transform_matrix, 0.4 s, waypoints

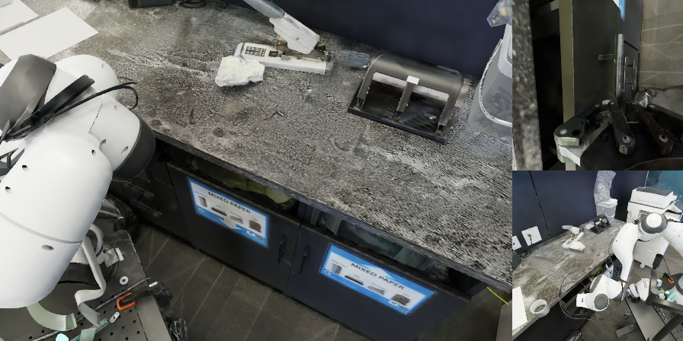R 174 602 -100, 53 17 -83, -69 -48 -54, 13. Camera 284 -221 757, 27 51 -81, 88 -47 0
matrix: 0.485 -0.693 0.534 0.174 -0.863 -0.476 0.167 0.602 0.139 -0.542 -0.829 -0.100; gripper: 0.013

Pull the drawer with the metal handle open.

matrix: 0.517 -0.741 0.428 0.098 -0.849 -0.506 0.150 0.549 0.106 -0.441 -0.891 -0.101; gripper: 0.000
